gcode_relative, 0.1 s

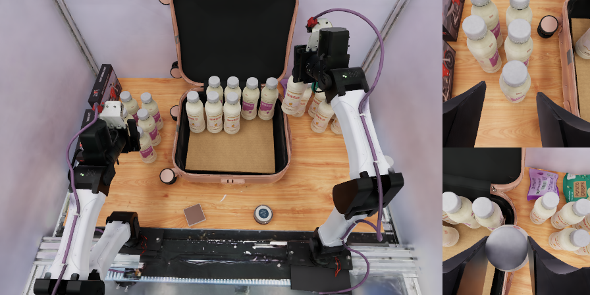R 461 -196 361, 85 21 -49, 24 -97 1, 39. L 264 322 247, 92 5 -39, 6 -100 -1, 57. Camera -189 -25 961, 51 6 -86, 10 -100 -2

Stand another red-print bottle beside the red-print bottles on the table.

T1 G91 G1 X10.0 Y-12.7 Z-14.5 A0.0 B-0.2 C-1.6 S24.4
T2 G91 G1 X0.0 Y0.0 Z0.0 A0.0 B0.0 C0.0 S56.5
